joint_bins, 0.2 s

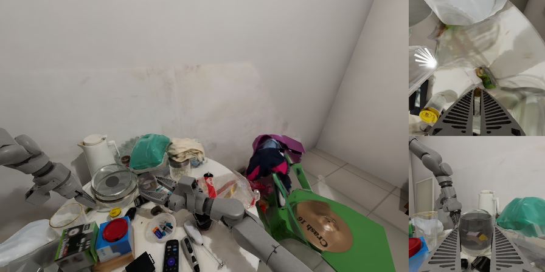R joints -40 -11 -37 -82 15 6 34, 506 243 152, 37 93 0, 93 -37 0, 69. L joints -66 69 156 -73 120 -16 45, 505 501 45, 20 -22 -95, 73 69 0, 13. Base. Camera 42 23 642, 87 0 -50, 0 -100 -1

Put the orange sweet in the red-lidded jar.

128 128 128 128 128 128 128 60 120 119 127 129 122 99 133 19 128 128 128
